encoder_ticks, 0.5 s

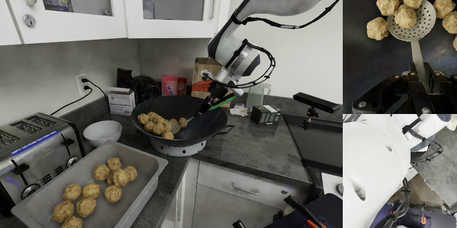R joints -24 20 10 -121 44 133 82, 579 -27 152, 16 56 -82, 78 -58 -25, 17. Camera 47 362 492, 80 -39 -46, -44 -90 1
1779,2277,2167,667,2552,3561,2984,17

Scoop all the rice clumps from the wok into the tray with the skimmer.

1755,2231,2170,653,2594,3515,2955,0
